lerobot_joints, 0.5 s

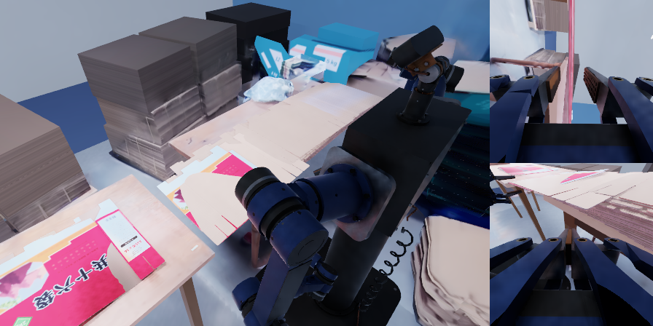R joints -76 32 -132 -66 48 108, 246 -202 39, 61 62 -50, 71 -70 0, 0. L joints 85 97 -62 81 100 135, 287 154 29, 100 -4 -1, 1 10 100, 34. Camera -173 690 887, 53 -55 -65, -71 -70 0
{"right_j1.pos": -75.8, "right_j2.pos": 32.0, "right_j3.pos": -132.4, "right_j4.pos": -65.8, "right_j5.pos": 47.8, "right_j6.pos": 107.7, "right_grip.pos": 0, "left_j1.pos": 84.9, "left_j2.pos": 96.9, "left_j3.pos": -61.7, "left_j4.pos": 80.9, "left_j5.pos": 99.6, "left_j6.pos": 135.3, "left_grip.pos": 46}

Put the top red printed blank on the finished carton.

{"right_j1.pos": -75.8, "right_j2.pos": 32.0, "right_j3.pos": -132.4, "right_j4.pos": -65.8, "right_j5.pos": 47.8, "right_j6.pos": 107.8, "right_grip.pos": 0, "left_j1.pos": 83.1, "left_j2.pos": 96.4, "left_j3.pos": -62.1, "left_j4.pos": 79.5, "left_j5.pos": 99.1, "left_j6.pos": 135.3, "left_grip.pos": 43}
